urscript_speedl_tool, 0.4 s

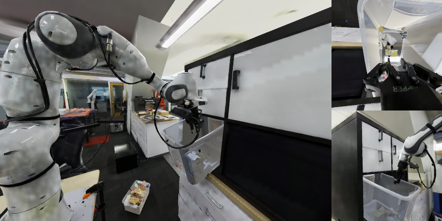R 183 212 596, 26 93 25, -51 -9 86, 43. Camera 523, 0 15 99, 100 -1 0

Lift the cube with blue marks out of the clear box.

speedl(in_tool([-0.001, -0.001, 0.000, 0.00, 0.00, 0.01]), a=5)
rq_move(128)
